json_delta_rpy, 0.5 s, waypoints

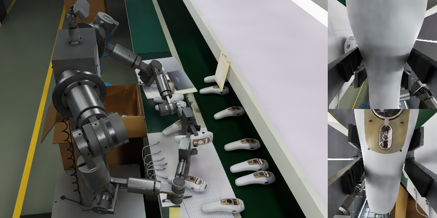R 433 -148 167, 34 94 1, 4 0 -100, 59. L 467 -150 169, 11 -99 -1, -2 -1 100, 64. Camera 103 -1553 1337, 12 82 -56, 99 -14 0

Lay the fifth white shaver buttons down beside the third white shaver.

{"right": {"position": {"x": -7.1, "y": -21.6, "z": 0.1}, "grip": 0.61}, "left": {"position": {"x": 0.6, "y": 23.5, "z": -0.2}, "rotation": {"roll": 0.1, "pitch": 0.0, "yaw": 0.0}, "grip": 0.24}}
